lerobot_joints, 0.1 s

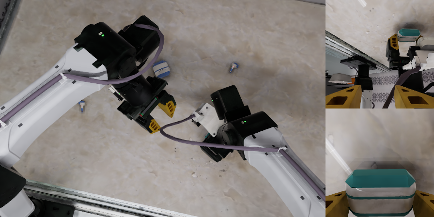R joints 31 105 64 -44 -2 -28, 283 -129 28, 7 7 -100, 86 -51 2, 59. L joints -30 112 100 -77 41 -91, 272 22 177, -31 -57 -76, 88 -48 0, 29. Camera 151 -7 779, 24 6 -97, 21 -98 -1
{"right_j1.pos": 31.2, "right_j2.pos": 104.7, "right_j3.pos": 63.8, "right_j4.pos": -43.7, "right_j5.pos": -1.9, "right_j6.pos": -28.2, "right_grip.pos": 64, "left_j1.pos": -30.5, "left_j2.pos": 112.1, "left_j3.pos": 100.1, "left_j4.pos": -76.8, "left_j5.pos": 41.4, "left_j6.pos": -90.8, "left_grip.pos": 31}

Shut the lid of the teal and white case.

{"right_j1.pos": 31.4, "right_j2.pos": 106.1, "right_j3.pos": 62.7, "right_j4.pos": -46.9, "right_j5.pos": -1.2, "right_j6.pos": -28.5, "right_grip.pos": 98, "left_j1.pos": -30.5, "left_j2.pos": 112.1, "left_j3.pos": 100.1, "left_j4.pos": -76.8, "left_j5.pos": 41.4, "left_j6.pos": -90.8, "left_grip.pos": 30}
